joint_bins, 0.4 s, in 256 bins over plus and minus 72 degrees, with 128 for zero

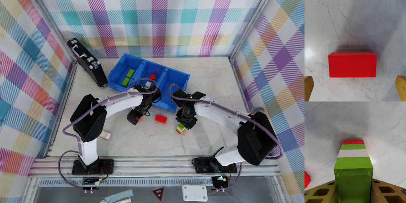R joints 36 86 56 -59 0 82, 200 -160 72, 1 0 -100, -72 -70 -1, 31. L joints -46 111 81 -62 -14 -101, 269 82 56, 14 20 -97, 81 -58 0, 94. Camera -109 -2 852, 50 1 -87, -1 -100 -1

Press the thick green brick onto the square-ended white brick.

128 127 128 126 128 128 0 130 130 121 137 128 129 253
